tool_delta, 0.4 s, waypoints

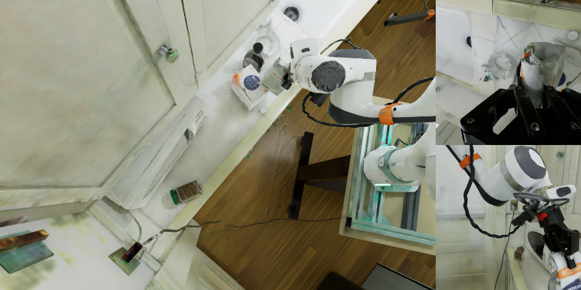R 248 896 393, 0 89 45, -52 39 -76, 19. Camera 1201, 1 99 15, 100 -1 0

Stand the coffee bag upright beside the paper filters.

R517395607496509480481
